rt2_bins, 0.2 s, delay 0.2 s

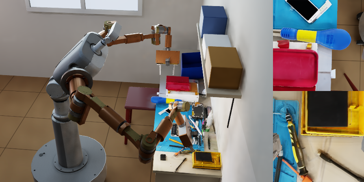R 830 -316 112, 43 1 -90, 2 -100 0, 70. L 681 239 223, 1 -44 -90, -100 -2 0, 79. Base. Camera 649 -1596 1325, -8 82 -56, 100 9 0

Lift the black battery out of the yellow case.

0 128 128 128 128 128 128 44 128 128 128 128 128 128 19 136 129 128
